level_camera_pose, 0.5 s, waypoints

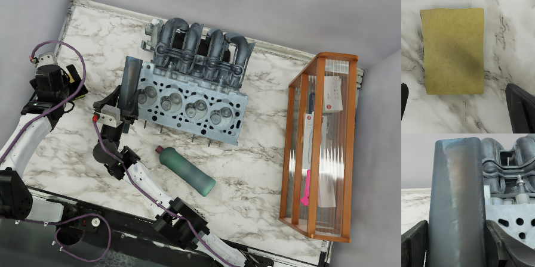R -220 848 242, 27 -15 95, 96 1 -28, 50. L -459 984 295, -27 73 63, 93 1 38, 87. Camera 1072, 0 99 14, 100 0 0
R445712310527485595596501472050 L385746324473573563593501538087

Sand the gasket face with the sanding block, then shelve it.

R451712308527485595596501473030 L385746324473573563592502538087
